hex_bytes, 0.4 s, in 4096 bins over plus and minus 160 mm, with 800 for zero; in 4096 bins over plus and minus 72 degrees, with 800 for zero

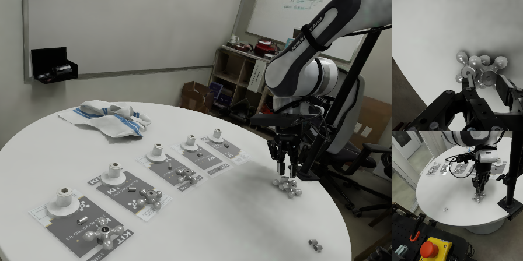R 366 356 651, 24 91 -34, -53 41 74, 34. Camera 403, 11 41 91, 97 -25 0

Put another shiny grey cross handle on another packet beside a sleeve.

8007FD7FC8008008009C2
